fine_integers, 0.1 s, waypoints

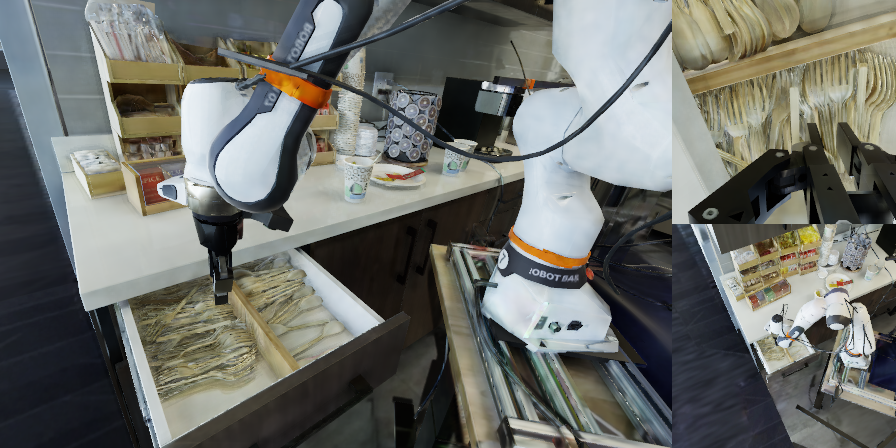R 531 98 -22, 4 2 -100, -53 85 0, 19. Camera 301 515 361, 9 -89 -46, -98 -15 9
53102,9792,-2220,-8506,29810,145,1850

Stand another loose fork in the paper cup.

54011,9119,-4620,-8632,29755,286,1969
